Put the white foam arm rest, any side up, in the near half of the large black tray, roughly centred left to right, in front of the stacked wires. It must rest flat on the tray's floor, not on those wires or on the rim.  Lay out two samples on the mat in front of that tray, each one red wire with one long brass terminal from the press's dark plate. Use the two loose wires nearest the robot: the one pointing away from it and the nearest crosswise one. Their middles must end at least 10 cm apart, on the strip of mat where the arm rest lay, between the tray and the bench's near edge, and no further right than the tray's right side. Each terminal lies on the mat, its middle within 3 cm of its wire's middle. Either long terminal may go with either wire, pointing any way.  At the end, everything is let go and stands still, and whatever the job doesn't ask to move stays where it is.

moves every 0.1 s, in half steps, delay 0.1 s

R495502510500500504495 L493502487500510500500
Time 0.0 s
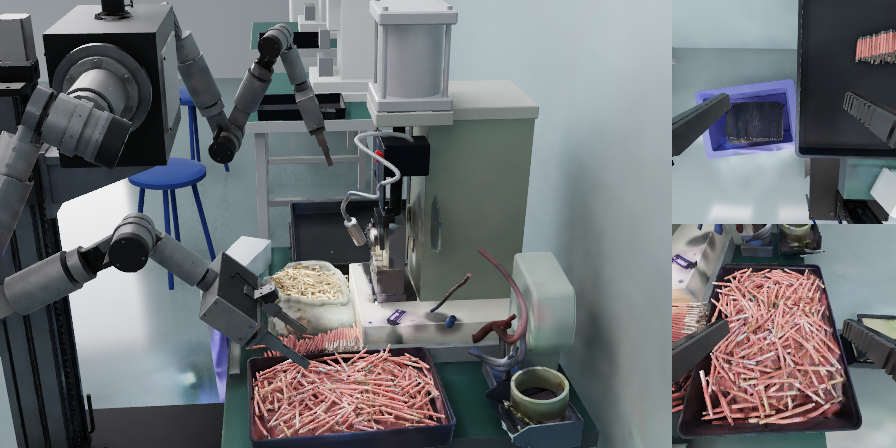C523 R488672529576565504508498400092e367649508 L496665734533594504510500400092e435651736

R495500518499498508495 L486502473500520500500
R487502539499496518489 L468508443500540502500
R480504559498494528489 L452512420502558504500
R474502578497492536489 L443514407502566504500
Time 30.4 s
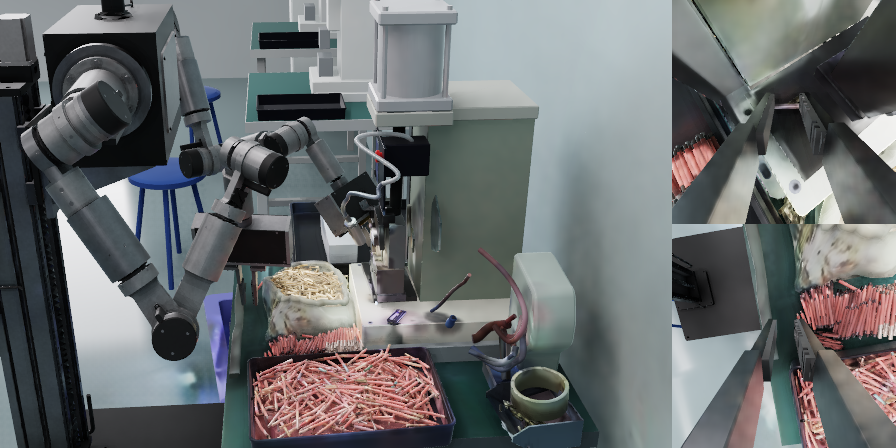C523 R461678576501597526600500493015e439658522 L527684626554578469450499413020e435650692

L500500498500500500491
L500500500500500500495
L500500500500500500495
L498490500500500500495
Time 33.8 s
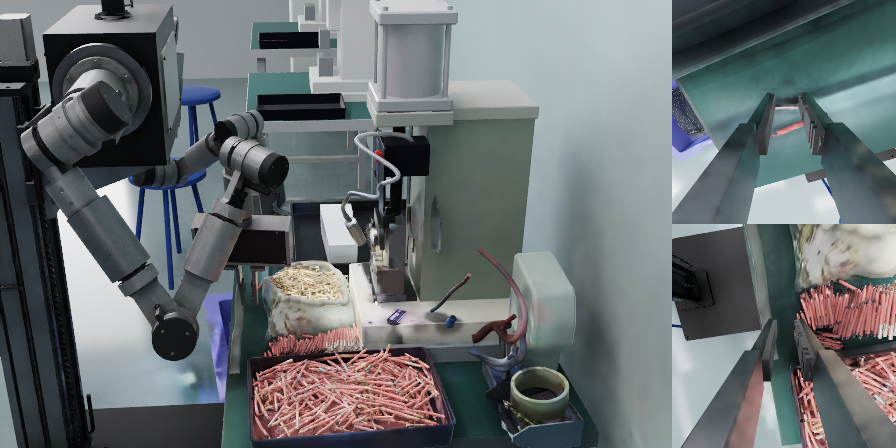C523 R461678576501597526600500493015e439658522 L464705675511599496473499404022e405664706

hold
hold
hold
hold
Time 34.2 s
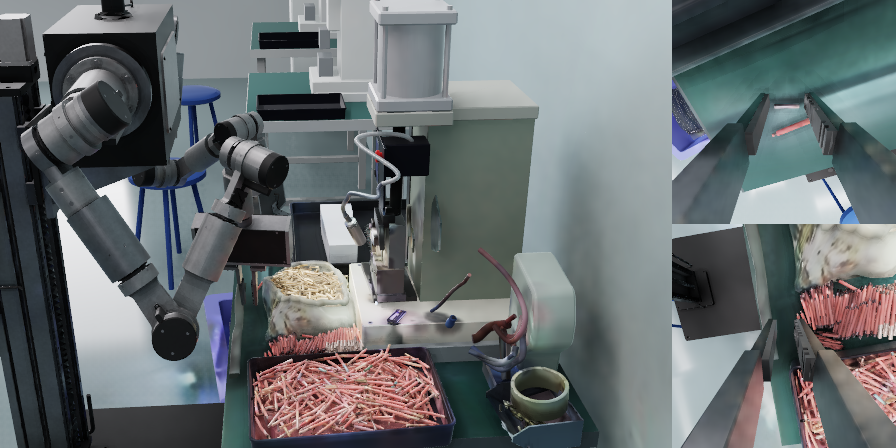C523 R461678576501597526600500493015e439658522 L464706675511599496473499404029e405664706

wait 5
L500484498
L500470498
L506436494498500500531
L511408493500500500531
L515396489500500498521
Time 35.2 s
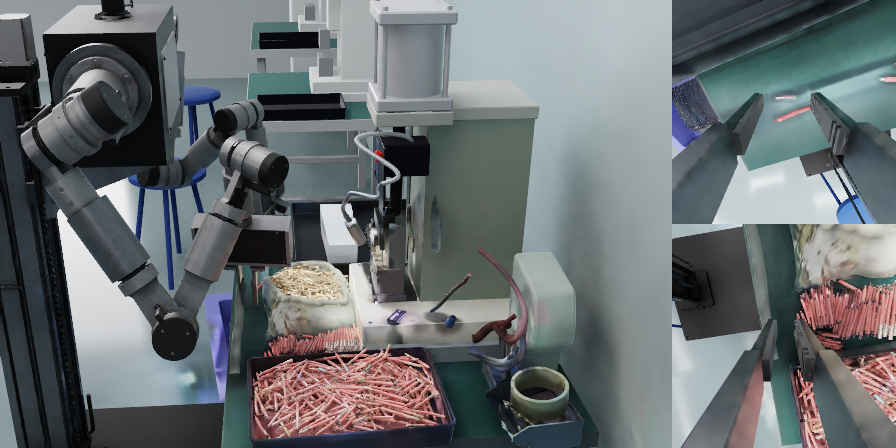C523 R461678576501597526600500493015e439658522 L463696675509600497474499404045e410663702

L517396487498500498508
L513426489
L509454493e529476460
L502478498e510488477
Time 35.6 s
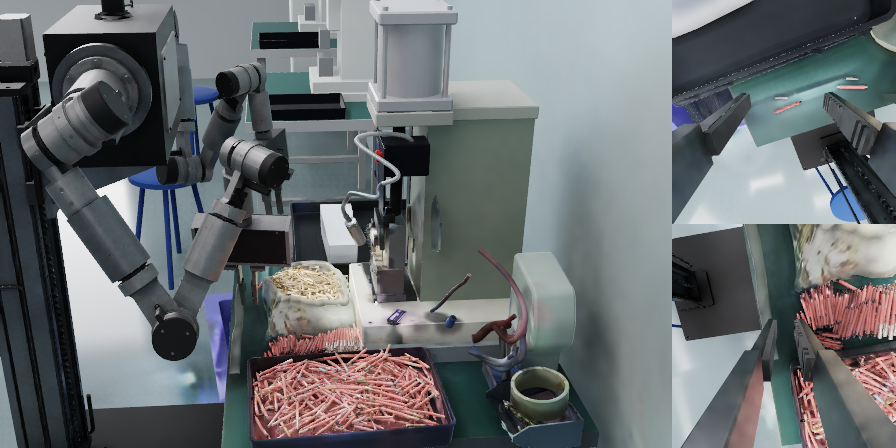C523 R461678576501597526600500493015e439658522 L466677672510599496473499404059e422657692

L500494498
hold
hold
L512498503500510500532
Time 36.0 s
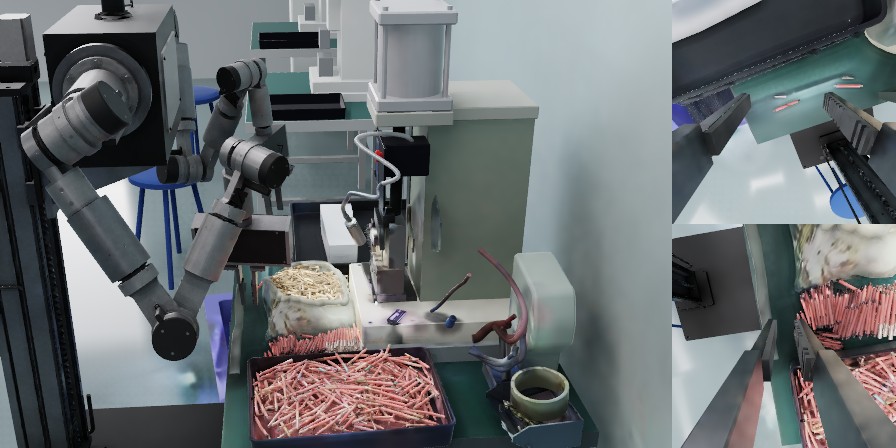C523 R461678576501597526600500493015e439658522 L466677672510599496473499404059e423656690

L522496504500520498532
L541494509498542496522
L559492514496560494509
L573488516496568494500
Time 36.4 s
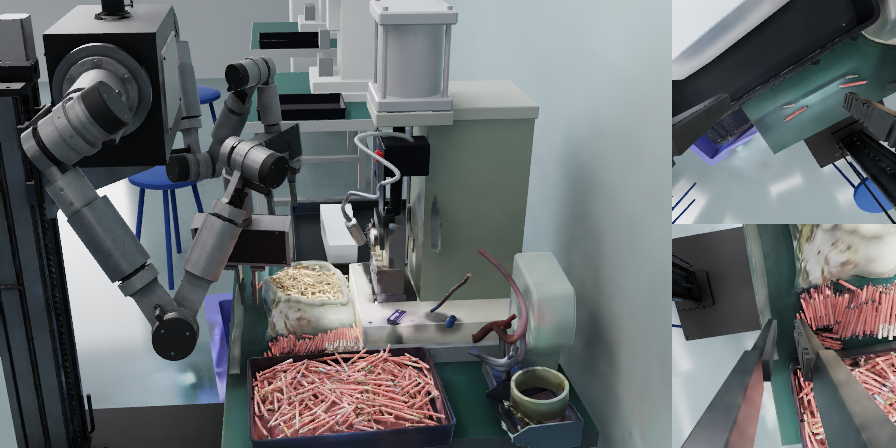C523 R461678576501597526600500493015e439658522 L473676674511599492451499413091e429655695

L573488516496570494500
L577488518492572493500
L577488518492572495500
L573488518492568495500
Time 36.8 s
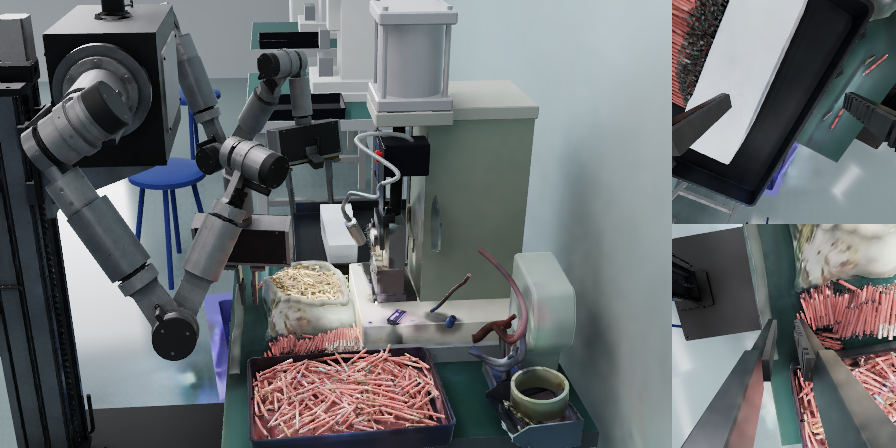C523 R461678576501597526600500493015e439658522 L489674677509598482412499452091e441650708

L569488517492564497500
L545492511496544500500
L529492508498526500500
L514496503498514500500
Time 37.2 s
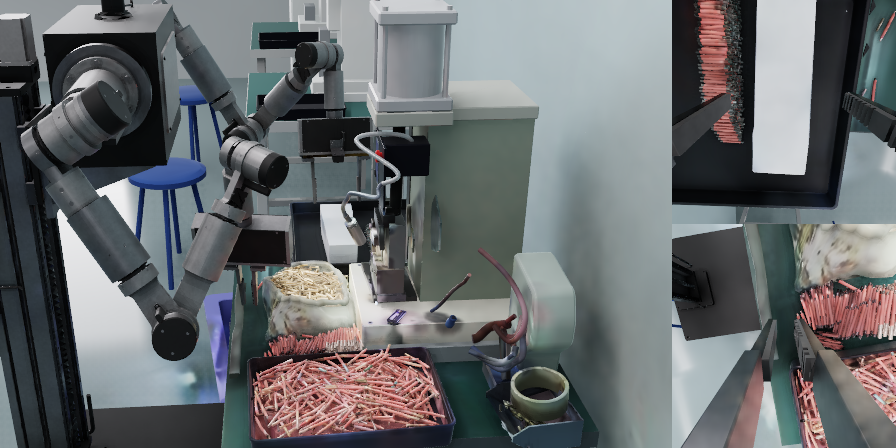C523 R461678576501597526600500493015e439658522 L501672680501597476400500493091e452642718

L506498500
hold
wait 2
L500512500
L498526500
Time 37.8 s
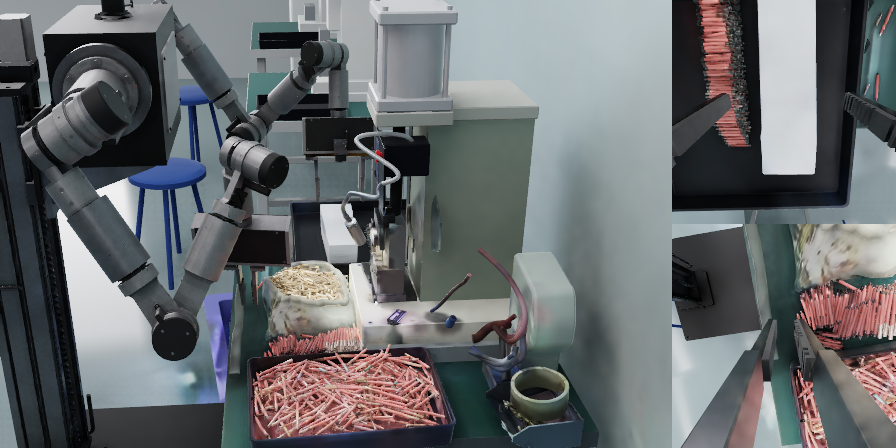C523 R461678576501597526600500493015e439658522 L502672680501597475400500494091e452642720

L496550500500498500500
L498570500
L498568500
L498560500502498500500
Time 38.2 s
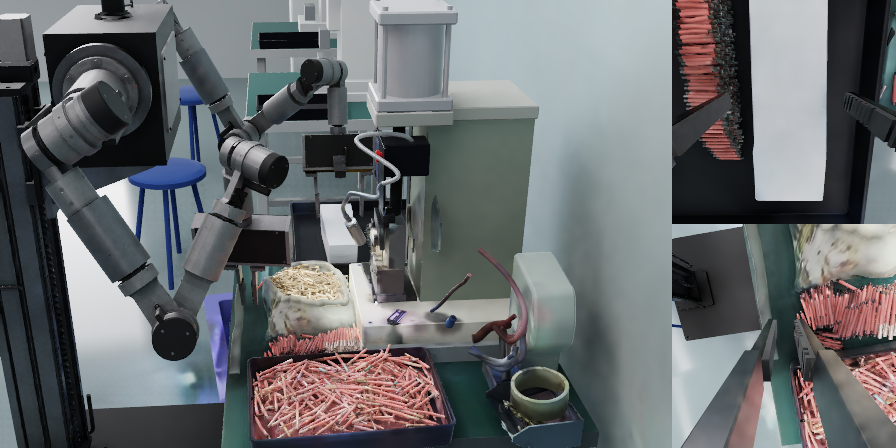C523 R461678576501597526600500493015e439658522 L502682679502597474400500494091e448645721

L498546500
L498534500
L500518502500500500495
L500506502500500500495
